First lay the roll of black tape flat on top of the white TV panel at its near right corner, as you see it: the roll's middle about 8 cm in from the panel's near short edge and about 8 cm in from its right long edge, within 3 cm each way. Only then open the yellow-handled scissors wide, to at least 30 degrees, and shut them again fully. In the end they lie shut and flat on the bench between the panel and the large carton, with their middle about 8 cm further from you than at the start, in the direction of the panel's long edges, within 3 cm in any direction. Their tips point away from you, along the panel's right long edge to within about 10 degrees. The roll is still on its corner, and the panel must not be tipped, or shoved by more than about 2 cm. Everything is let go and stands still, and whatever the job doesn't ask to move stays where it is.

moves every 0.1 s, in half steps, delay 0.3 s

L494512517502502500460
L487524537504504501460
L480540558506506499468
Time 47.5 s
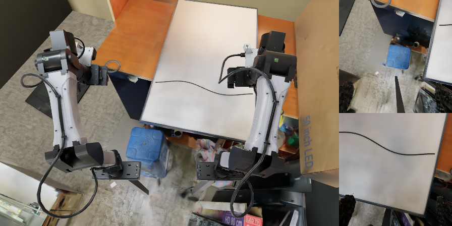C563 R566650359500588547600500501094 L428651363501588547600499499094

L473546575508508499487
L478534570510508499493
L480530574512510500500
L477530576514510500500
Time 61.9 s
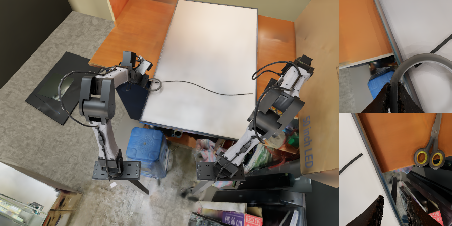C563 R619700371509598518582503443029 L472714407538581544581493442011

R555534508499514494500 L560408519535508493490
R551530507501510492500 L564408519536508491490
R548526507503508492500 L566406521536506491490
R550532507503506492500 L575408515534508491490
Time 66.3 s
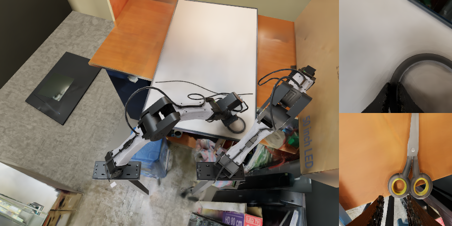C563 R634715372513598516577500436029 L578718355557578525541499409011

L536472519508498485490
L536476519508498485490
L534480519508500485490
L532478519510500487490
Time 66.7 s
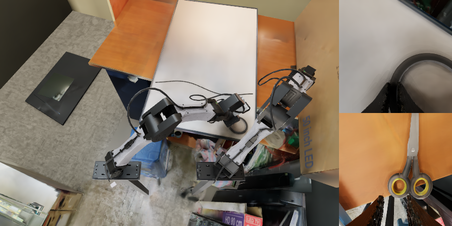C563 R634715372513598516577500436029 L579718355558577526542499409011

L528478518510500487490
L526478518508500489490
L526478518508500489490
L526476518508500489490
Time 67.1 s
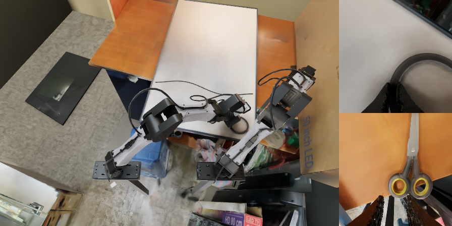C563 R634715372513598516577500436029 L580719355559576526542499409011

L526476518508500489490
L522478517508500489490
L516478514507500491490
L512476512505500493490
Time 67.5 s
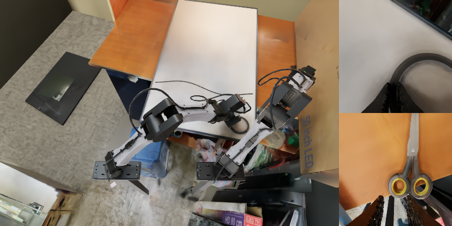C563 R634715372513598516577500436029 L581719356560576527542499409011

L511478510505500495490
L509478509505500495490
L507478507505500495490
L505480505
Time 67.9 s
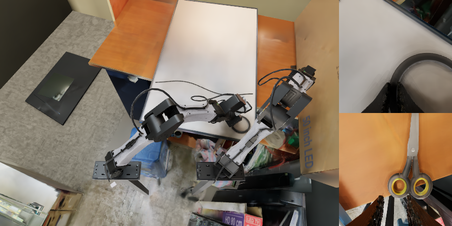C563 R634715372513598516577500436029 L582719357561574528542499409011

L505482505
L504484503
L502484502
L502486500
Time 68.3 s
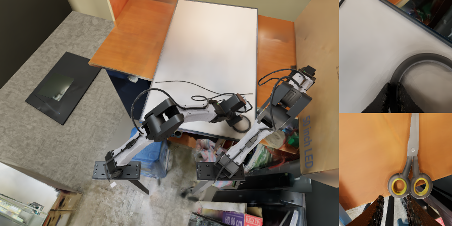C563 R634715372513598516577500436029 L583718357561574529542500409011

L500488500
L500488500
L500490500
L500490500
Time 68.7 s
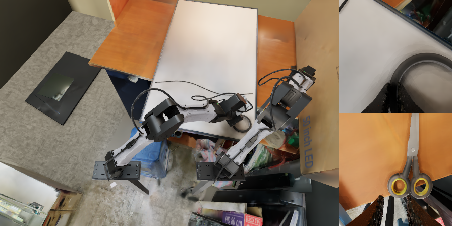C563 R634715372513598516577500436029 L583718357562573529542500409011

L500490500
L500490500
L500490500
L500490500
L500490500500500500530
L500490500500500500530
L500490500500500498521
L500492500
hold
L498504500
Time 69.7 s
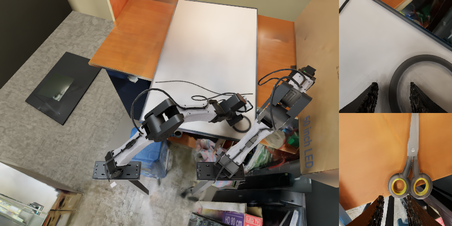C563 R634715372513598516577500436029 L583717357562572529542500409039

R507502495 L498488498
R518506490502502498500 L498466498
R524516487 L494438497
R528524488505502497500 L489414494
